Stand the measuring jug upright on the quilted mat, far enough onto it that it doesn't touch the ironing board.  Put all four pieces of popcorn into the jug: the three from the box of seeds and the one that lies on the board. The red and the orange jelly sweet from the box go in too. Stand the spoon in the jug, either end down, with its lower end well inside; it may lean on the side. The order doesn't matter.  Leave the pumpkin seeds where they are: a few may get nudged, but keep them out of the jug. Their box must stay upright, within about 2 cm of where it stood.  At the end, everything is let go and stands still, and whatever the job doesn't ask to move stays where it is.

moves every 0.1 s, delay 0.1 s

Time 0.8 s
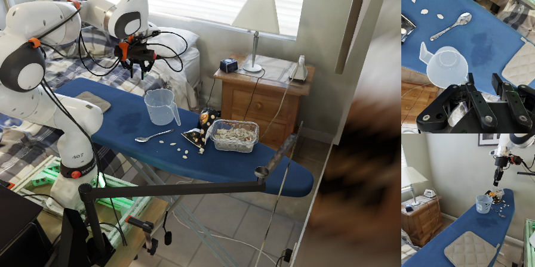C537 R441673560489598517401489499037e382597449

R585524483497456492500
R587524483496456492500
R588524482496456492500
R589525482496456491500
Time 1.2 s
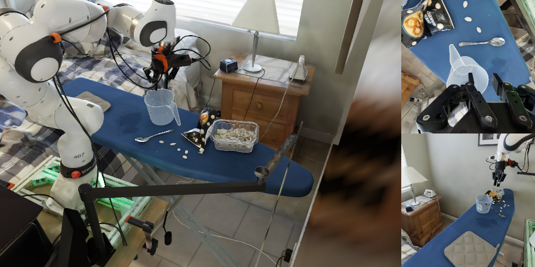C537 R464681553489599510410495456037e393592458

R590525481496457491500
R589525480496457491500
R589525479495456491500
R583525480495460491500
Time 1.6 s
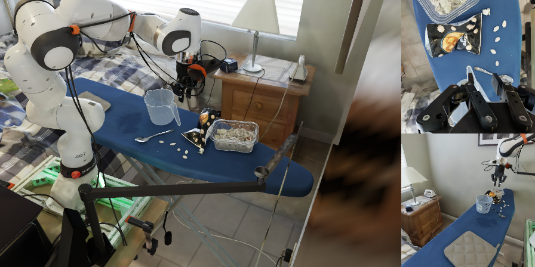C537 R488690545493600506437500422037e403589469

R577525481495465492500
R568525484496473494500
R564526484497480495500
R555521486496486495500
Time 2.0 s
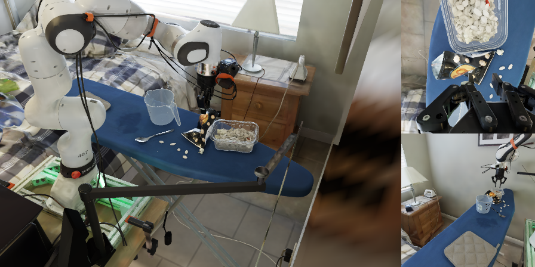C537 R507698539496600504467503406037e410588486

R548518486494490495500
R534512491494493496500
R523507495495496497500
R515502498497498498500
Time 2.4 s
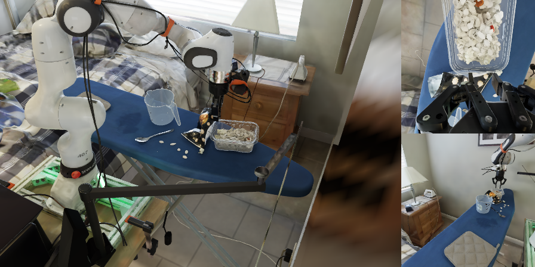C537 R517704535498600501476501403037e411590507

R510499500
R508497501e503501500
R507497502
R505497502
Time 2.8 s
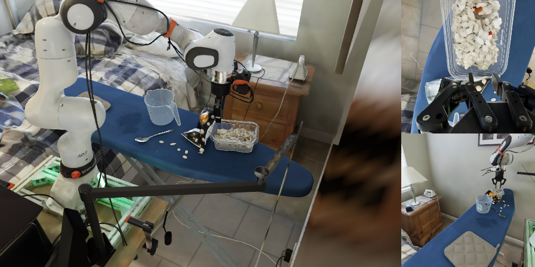C537 R519704535499600499477498403037e412591511

R503498502
R500499502
R499500502
hold
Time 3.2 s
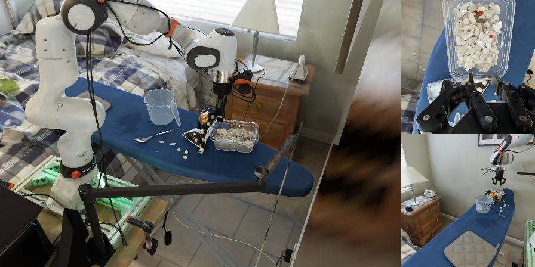C537 R521704535500600500477499403037e413591511

hold
hold
hold
R498509493499497500489
R496518487497495500489
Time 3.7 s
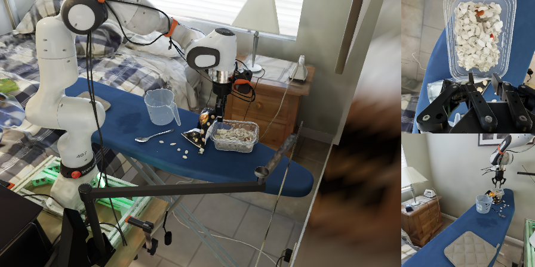C537 R521704535500600500478499403036e413591511

R495527483496494500491
R495533482496493500500e508504505
R497535487496495500500e511506508
R499534491497497500500
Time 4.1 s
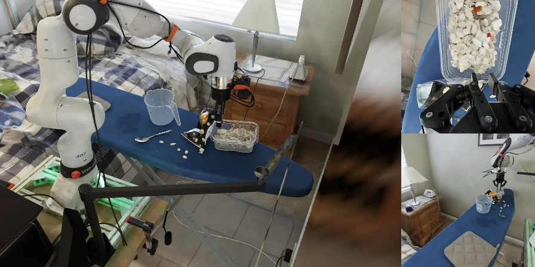C537 R519710532499600498483498401026e414592512

R501527493497498499500
R501522495
R501518497e508504502
R501517498e509503499
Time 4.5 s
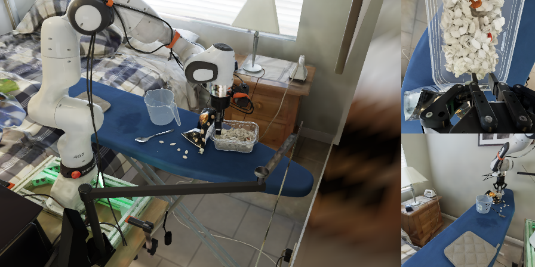C537 R519717530499600496485496401026e417593514

R501517496
R500516494
R500513495
R500510496
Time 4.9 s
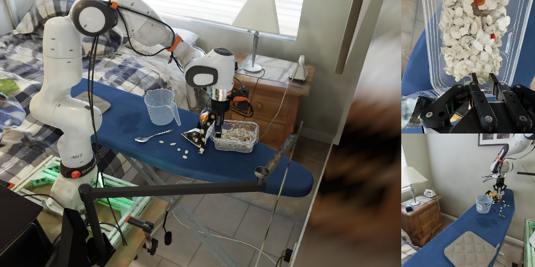C537 R519720530499600497485497401026e419594514

R500507497
R500506497
R500505497
R500505497
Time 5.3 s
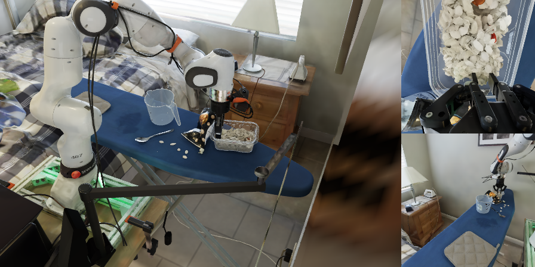C537 R519721530499600496485496401026e419594514

R500505497
R500503498
R500502498
hold
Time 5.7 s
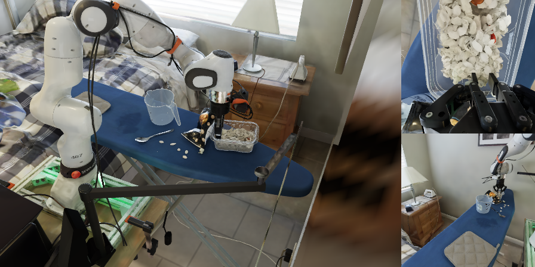C537 R519723530499600496485496401026e419594515

hold
hold
hold
R500499500500500500475
R500499500500500500475
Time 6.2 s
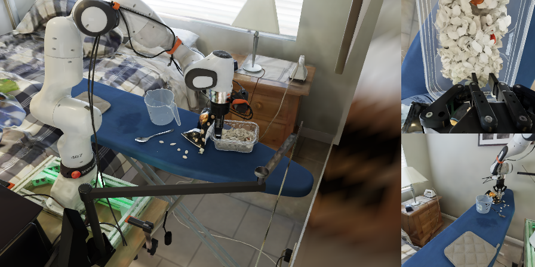C537 R519723529499600495485495401024e420594515

R500499500500500500478
R499499500500500500485
R499499500500500500485
R499499500500500500485
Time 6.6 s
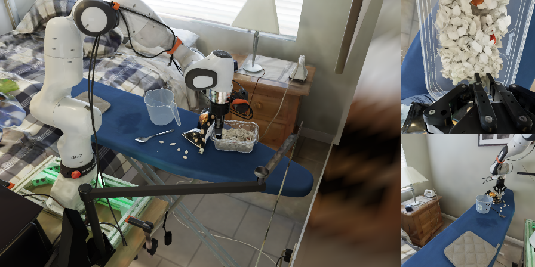C537 R519723529500600495485495401015e419594515

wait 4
R501491500
R502484500
R502465500
R502449501
R490433509502503502490
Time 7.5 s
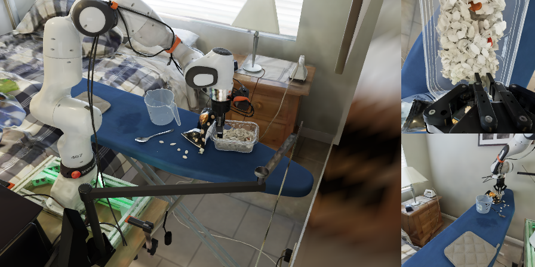C537 R521719529501600494487494401015e418593512

R479423516503505502490e471480442
R456438531503508502490
R438456542504510502490
R425475548504512502490
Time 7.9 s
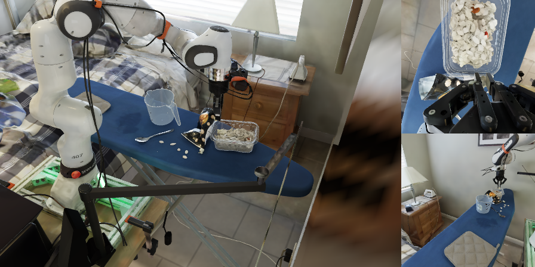C537 R516700534501600495482495402015e411588499

R418488550503512502490
R416494549503512502490
R416495549502513502490
R418495547502511501490
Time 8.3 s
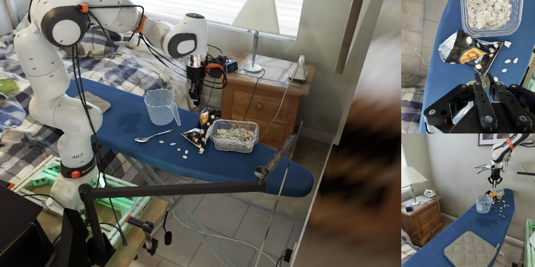C537 R494696551501600498472499404015e403586487

R420495546501510501490
R423499545501507501490
R425503544500504501490
R441522535500503501490
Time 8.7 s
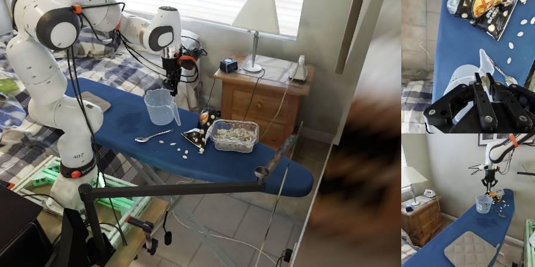C537 R471694567501600500465500406015e398586482

R455540527
R475554515500503502490
R488562507500503502490
R497556504500503502490
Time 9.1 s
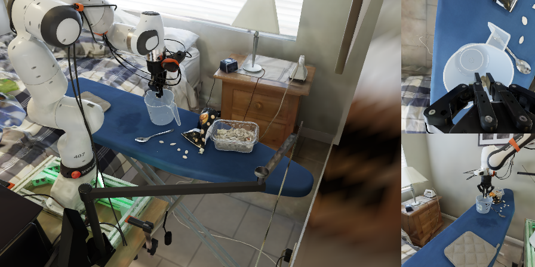C537 R457704575502600500465501406015e397586484

R500548504500503502490
R502537503500503502490
R502530504500502502490
R501521504
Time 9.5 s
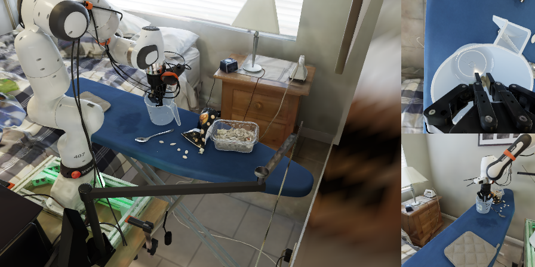C537 R456717575502600500464501407015e400586492

R501514504
R501508503
R501506503
R500505503
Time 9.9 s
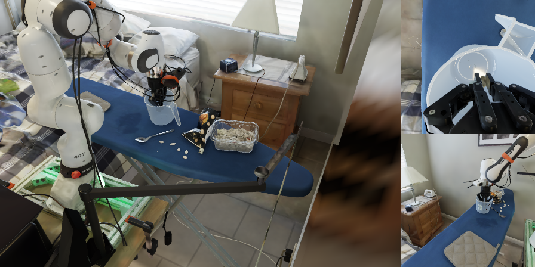C537 R456720575502600500463501407015e401586495

R500505503
R501504503
R501504502
R502502502
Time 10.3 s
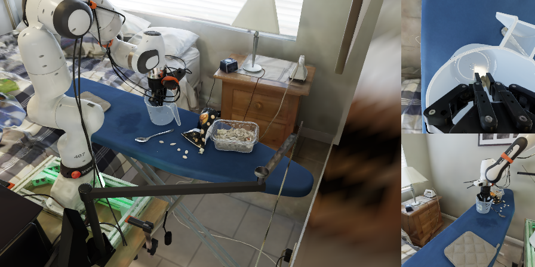C537 R456721575500600501463501407015e401586496

R502500502
R502499502
hold
hold
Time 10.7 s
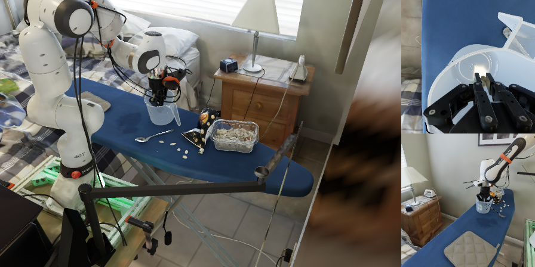C537 R457721576500600500463501407015e401586497

hold
hold
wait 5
R499500499499500501514
R499500499499500501512
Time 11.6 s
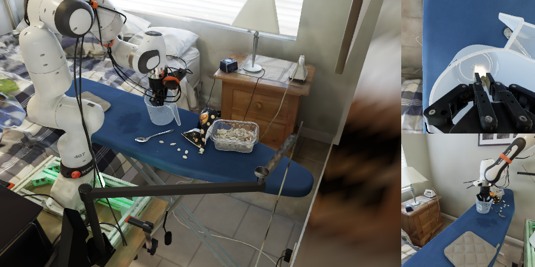C537 R457721576500600501463501407015e401586497

R499500499499500501512
hold
hold
hold
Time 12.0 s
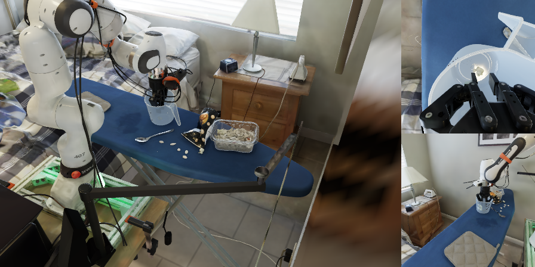C537 R457721576500600500463500407027e401586497

hold
hold
hold
hold
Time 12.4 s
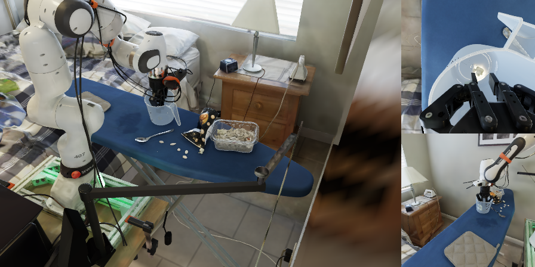C537 R457721576500600500463500407027e401586497

hold
R500486500
R500471500
R499445500
R498424500
R516423489502499498500
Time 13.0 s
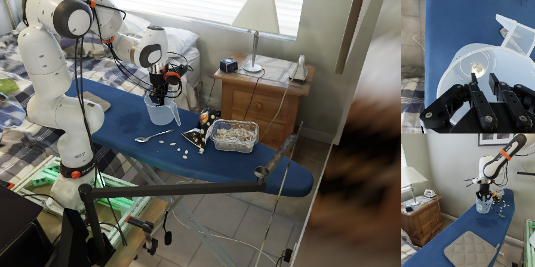C537 R457714576498600498463498407027e401586494

R534431477502498497500
R557459463502497496500
R572484454501495497500
R580502450500495497500
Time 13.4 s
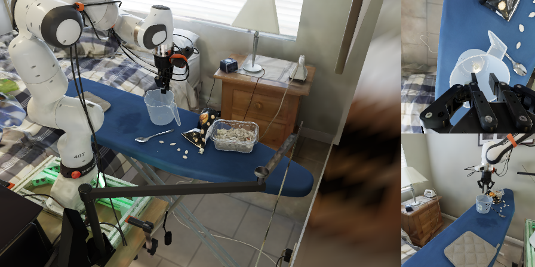C537 R466695572498600502465501406027e399586483

R583510451499494497500
R585513455499494496500
R586514459499494496500
R587514462500494496500
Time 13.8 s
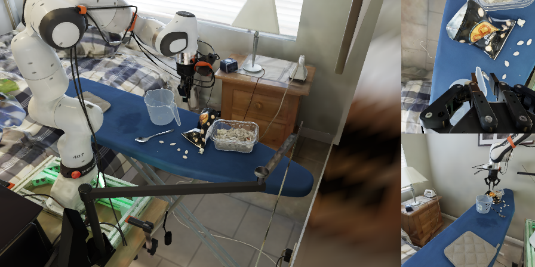C537 R486696558498600503470502405027e402586484

R588515462499494496500
R582517466499494496500
R576521469498494496500
R559530477498496496500
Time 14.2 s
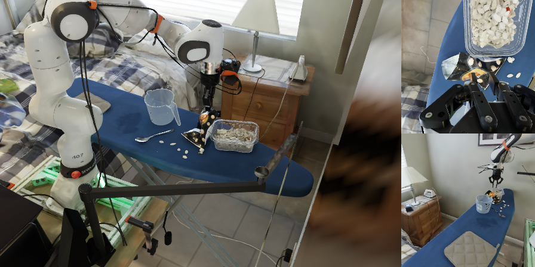C537 R511699545499600505477505403027e410588498

R545537483497498497500
R529539489497499497500
R520536493498500498500
R513524496
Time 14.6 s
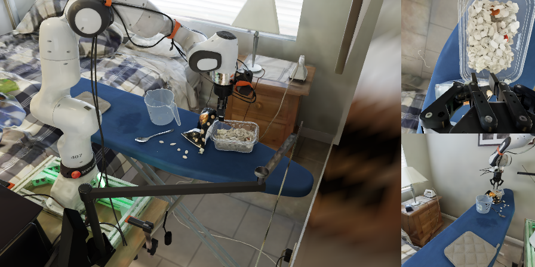C537 R522708540499600504480504402027e417592510

R510513497e509504502
R509505497e506501495
R508501496501501497500
R507499495500501497500
